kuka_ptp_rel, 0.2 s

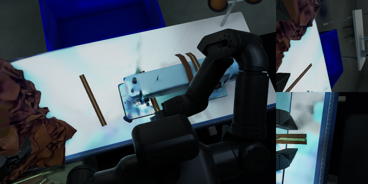R joints 63 -162 -29 -146 14 31 42, 246 -89 16, 20 2 -98, -12 99 0, 44. L joints 36 24 82 -146 26 65 -73, 267 457 260, 77 -29 -57, -35 -94 0, 108. Camera -2 78 1252, 30 -8 -95, -25 -97 0

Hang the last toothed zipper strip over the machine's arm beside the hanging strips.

R: PTP_REL {A1 1.18, A2 1.12, A3 -0.26, A4 0.27, A5 1.44, A6 -0.13, A7 1.20}
R: GRIP(44.9)
